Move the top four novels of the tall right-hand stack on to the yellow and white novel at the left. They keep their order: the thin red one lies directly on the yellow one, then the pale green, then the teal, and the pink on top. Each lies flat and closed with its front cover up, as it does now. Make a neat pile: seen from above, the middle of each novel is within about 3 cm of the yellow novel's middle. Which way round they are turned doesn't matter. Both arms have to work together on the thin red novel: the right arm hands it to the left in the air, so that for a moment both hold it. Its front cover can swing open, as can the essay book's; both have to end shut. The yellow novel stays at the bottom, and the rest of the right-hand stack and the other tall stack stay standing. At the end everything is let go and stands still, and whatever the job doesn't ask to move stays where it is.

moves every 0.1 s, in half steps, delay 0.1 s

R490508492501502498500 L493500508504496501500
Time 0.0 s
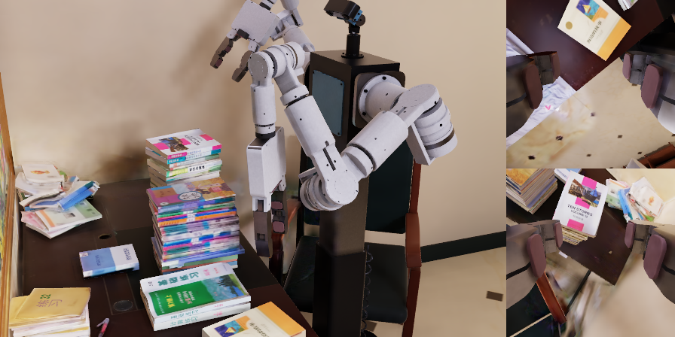C520 R471611822446582480428467561101e540570907 L512672586507600505539492592102e547629568

R481514487501502496500 L486500516506490500500
R463528473502504490500 L471502532515482501500e514484480
R449542460502508484500 L459502547521476501500e517484477
R435556450505510481500 L447502555525466501500
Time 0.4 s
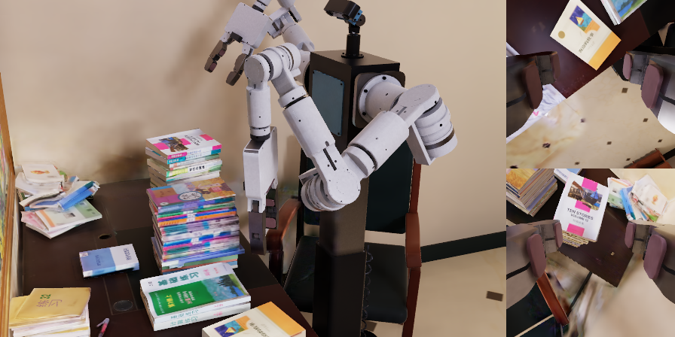C520 R464615817450585482428471562101e537563903 L506672592505599514529485594102e548629567

R425562442506512479500 L432504575533458502500
R424564442507512477500e438396415 L424506585537454503500
R421564443506512479500e426408402 L420506590539452504500
R420564445506512479500 L422506595540454502500
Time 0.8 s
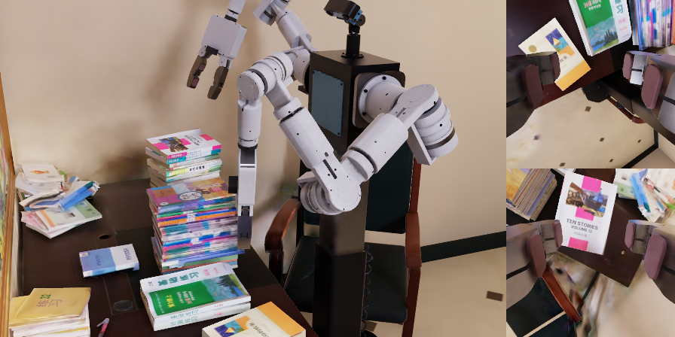C520 R447627803462592488430480568101e524544888 L491673608494592539498461592102e549635569

R422564441507510477500 L424506595540456502500
R420564440506510479500 L435498600540466506500
R420564440506512479500 L446492604541476509500
R421564438506512479500 L458486608543488510500
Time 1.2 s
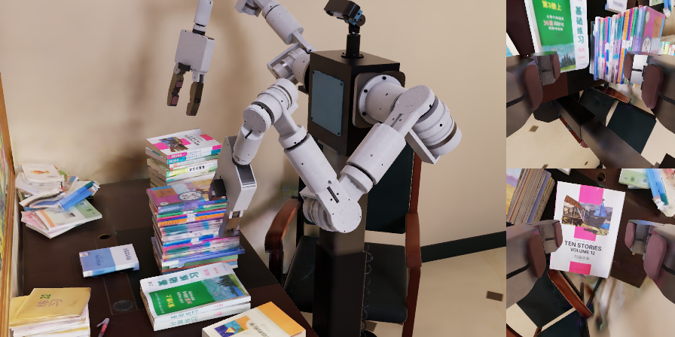C520 R429641790476597494433489574101e502534864 L474672630475576561474435571102e552651578

R419564438506512479500 L469482612545498512500
R426560440503510480500 L475476612544504514500
R431556444504508482500 L480474612542508513500
R444544456504508484500 L483476598538508512500
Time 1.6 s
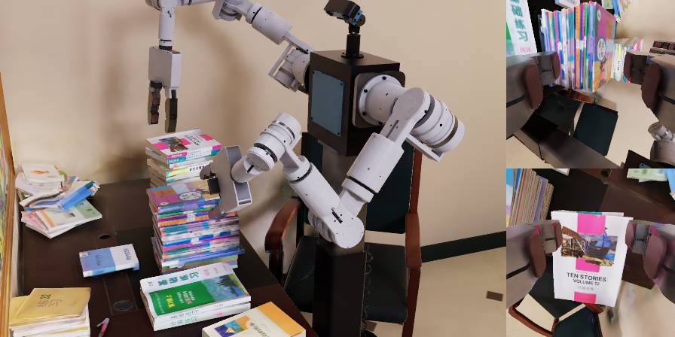C520 R412654777491600498438496579101e479538839 L467667654468549581482413546102e557667592

R456536462502506488500 L485480586532506512500
R469524474501506492500 L487484570526504510500
R481514482502504494500 L492486557521504506500
R490504492 L495492537514504503500
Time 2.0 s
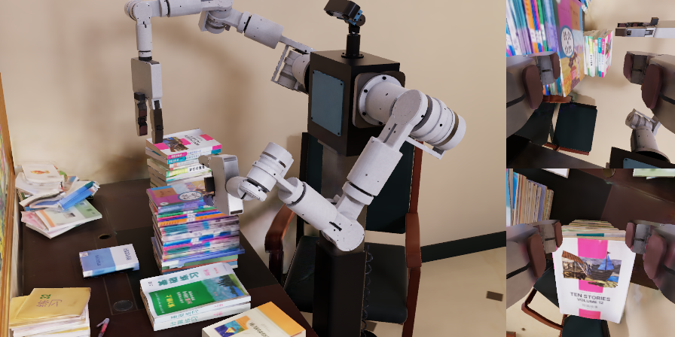C520 R403661770499600500442499581101e468548822 L464663671468527591492404525102e560675604

L495496524509502503500
L498498512
R502496501
hold
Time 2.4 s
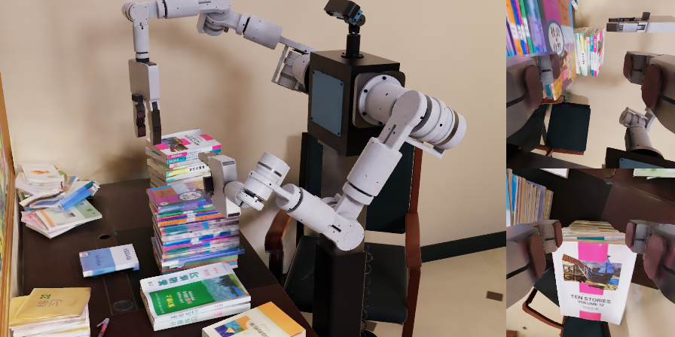C520 R402662770500600501442499581101e467549819 L463662676469521593493402520102e561677609

hold
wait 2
R499514497 L502500511502502501500
R500530496497498501500 L505500526
R501552496 L509500555506502502500
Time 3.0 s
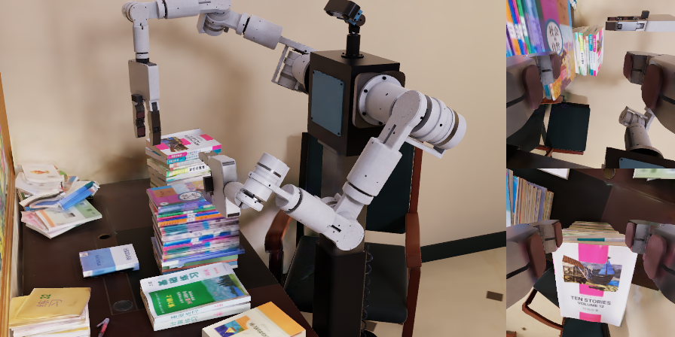C520 R402663769499600500441500581101e466550820 L463662677469520593494402519102e561678610

R501568498 L516500578511504504500
R500572500 L522500600514506503500e537532539
R501570503 L524500613516506504500e544534538
R510548508 L530506620514506503500
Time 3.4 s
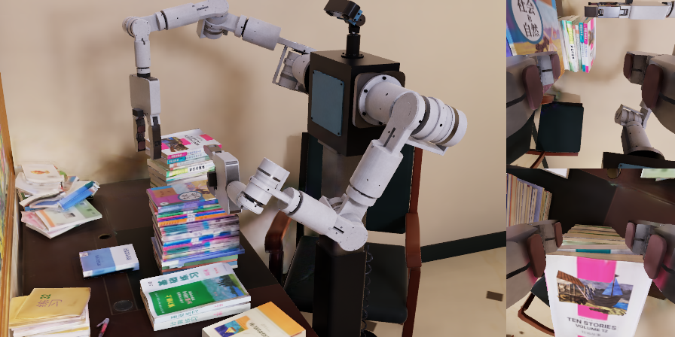C520 R402677768499600499441500581101e464553822 L466661696471511595497401510102e566683619

R517526513 L527506621515506501500
R520512520500506500500 L528500619512506502500e536520535
R524504528500510500500 L527500617508506501500e534518517
R522498532500516500500 L532508614504506501500
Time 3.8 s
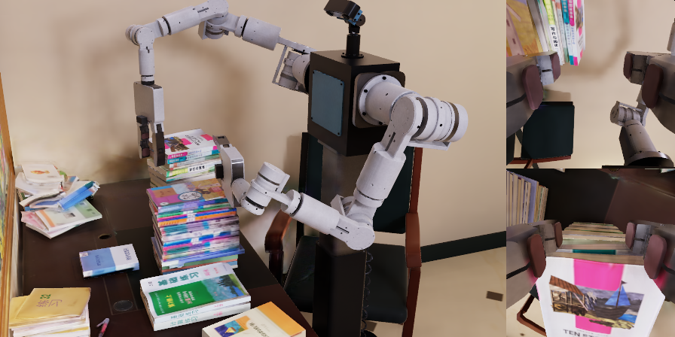C520 R405682771499600499443500582101e464553827 L471661721475501597500400501102e574688631

R519498535500520500500 L529504611
R518500537500520500500 L531500612502504501500e518508520
R521500536501518498500 L531500612e511506500
R521500536501518498500 L532508610498506499500
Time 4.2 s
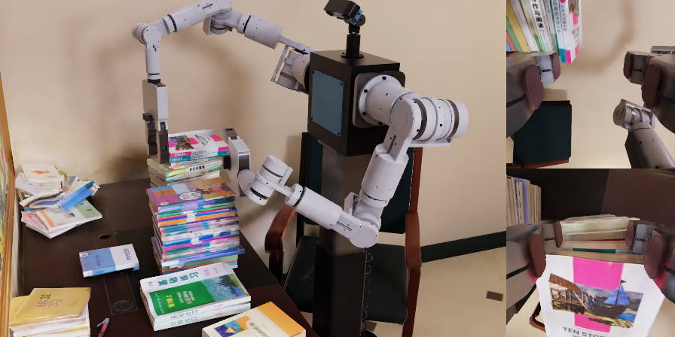C520 R409682778499600499455501589101e468550834 L477660746477499597501400499102e579690638

R520500533500520500500 L532504610498506499500
R522500532500520500500 L524504590
R524500532500518500500 L522508572e507506488
R524500532500518500500 L517536545503494499500e527518461
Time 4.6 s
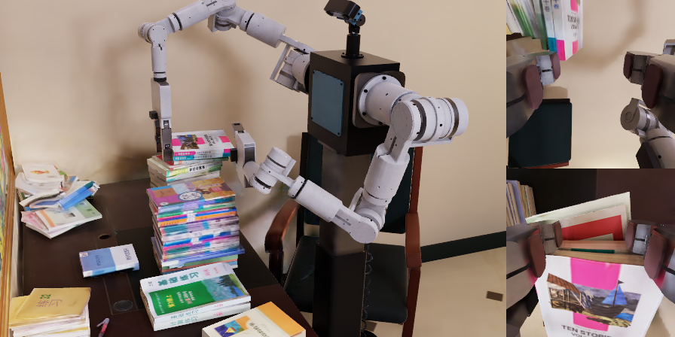C520 R414682785499600499468501595101e471547840 L482662766479499598501400499102e582691644

R526500533500518500500 L522570521500490500500
R520500527500514500500 L516574508498494499500
R514500520500510500500 L509564503499498497500e517510461
R507500511 L502544501e498506448
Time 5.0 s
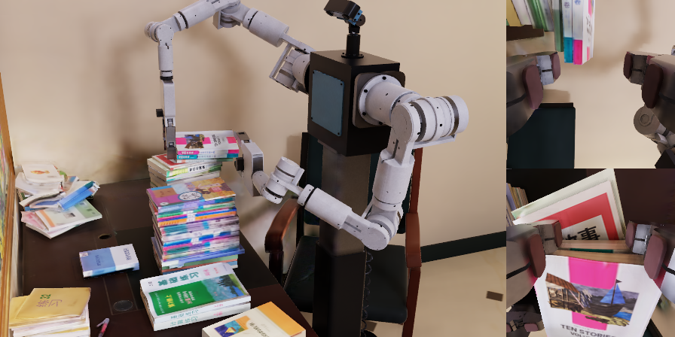C520 R418682791499600499480501598101e475545846 L485673771474499597501400499102e589694640

R503500503 L504536500
L500518500
L500504500e498500489
Le499500487
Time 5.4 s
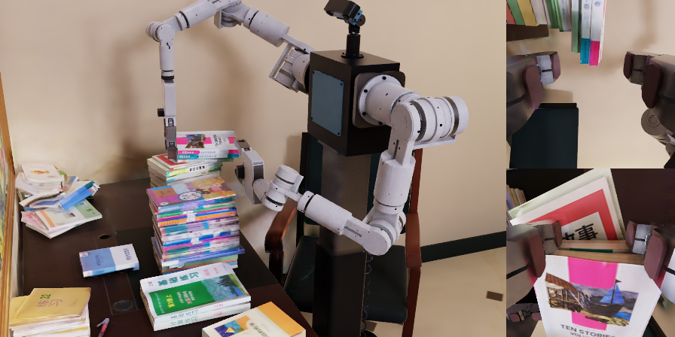C520 R419682792499600499481501598101e476545847 L485679771474499597500400499102e589694634

hold
hold
hold
L494504511
L488508521
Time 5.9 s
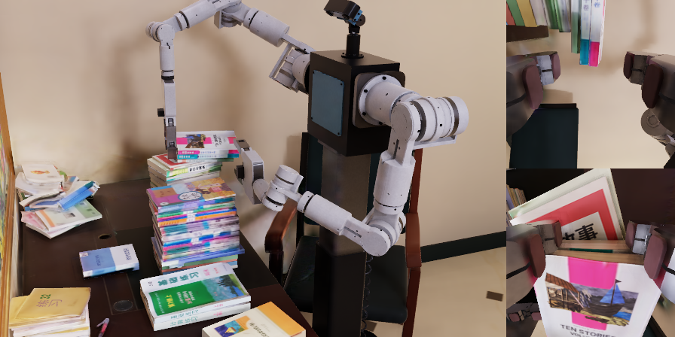C520 R419682792499600499481501598101e476545847 L485680772474500597500400500102e588694633

L482510532502498501500
L476508540e467490496
R493496495 L478506554e456486498
R484492492500496500500 L481506561
